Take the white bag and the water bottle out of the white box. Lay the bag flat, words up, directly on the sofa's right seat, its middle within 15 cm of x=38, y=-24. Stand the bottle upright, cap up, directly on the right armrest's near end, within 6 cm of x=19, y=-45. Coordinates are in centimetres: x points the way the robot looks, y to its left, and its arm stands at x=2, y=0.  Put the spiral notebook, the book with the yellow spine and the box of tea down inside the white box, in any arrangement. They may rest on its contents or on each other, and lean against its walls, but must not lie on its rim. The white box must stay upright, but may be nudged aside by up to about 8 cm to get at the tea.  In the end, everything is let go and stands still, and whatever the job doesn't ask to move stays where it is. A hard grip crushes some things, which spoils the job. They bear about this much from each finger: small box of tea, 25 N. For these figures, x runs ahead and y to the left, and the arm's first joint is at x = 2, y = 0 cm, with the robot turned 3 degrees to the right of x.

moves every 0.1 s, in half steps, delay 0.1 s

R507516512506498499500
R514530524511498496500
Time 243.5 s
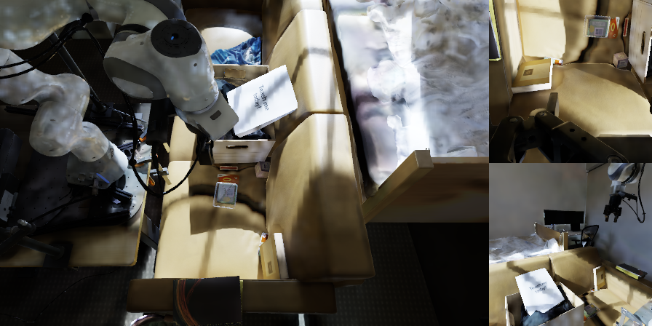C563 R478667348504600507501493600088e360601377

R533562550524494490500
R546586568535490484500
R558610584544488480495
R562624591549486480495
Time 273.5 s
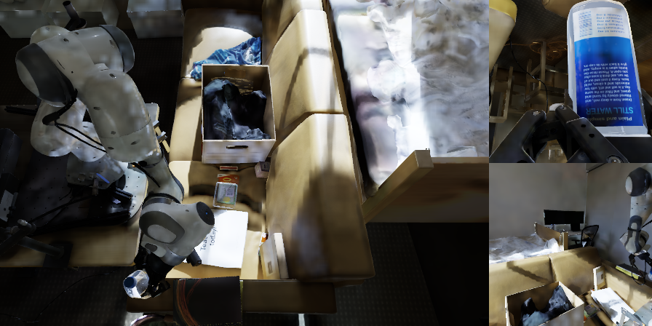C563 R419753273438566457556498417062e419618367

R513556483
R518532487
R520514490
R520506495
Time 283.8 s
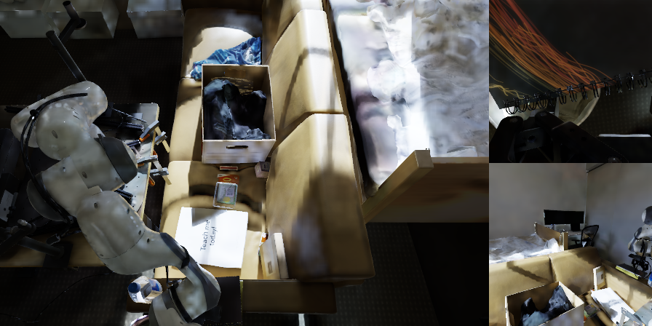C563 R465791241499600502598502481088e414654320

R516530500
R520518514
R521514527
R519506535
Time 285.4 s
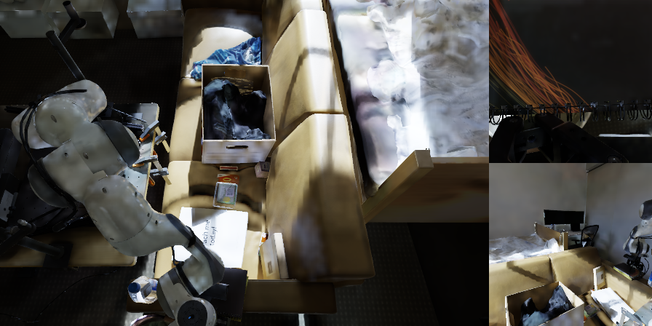C563 R470788254500600500598500482088e417646325

R500506512
R500506512
R501506509
R500504507
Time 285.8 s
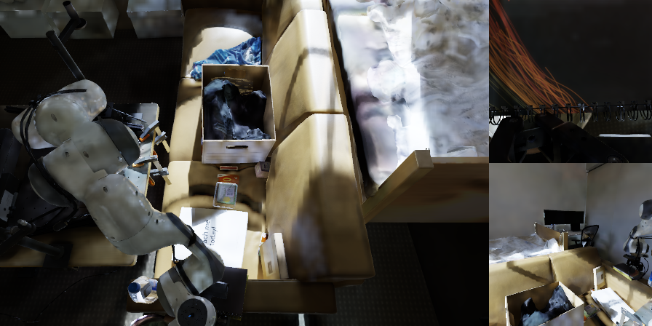C563 R470788255500600500598500481088e417646326

R500502504
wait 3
R500494488
R500486477
R501452478
R499420479
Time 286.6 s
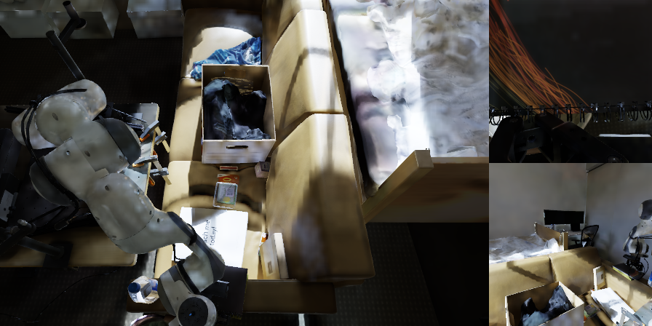C563 R470788255500600500598500481088e417645327

R501370486498498504500
R498334492497496507500
R500342531483480526500
R501364567471466545500
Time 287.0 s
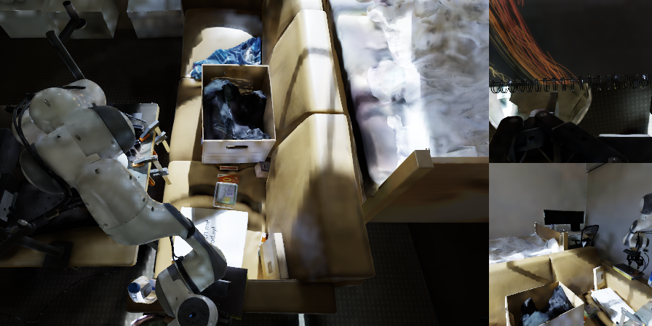C563 R472769255497600499599503484088e417636334

R506412599461454563500
R511450615454448572500
R513474611451446574500
R509480597448444573500
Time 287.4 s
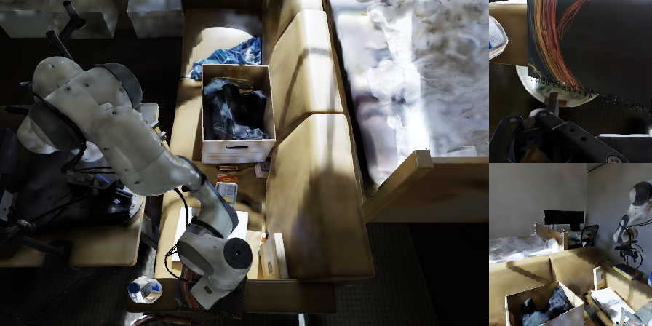C563 R474759276467591475593535506088e423628353

R513478583448444573500
R518474573447442571500
R526482566447440571500
R532490565446440570500
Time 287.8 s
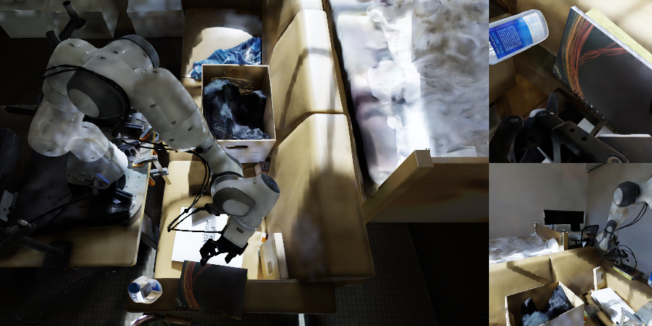C563 R474757296450566444569570519088e432630373

R534510557445436568500
R537526550443432564500
R537556534444428562500
R536582525445424556500
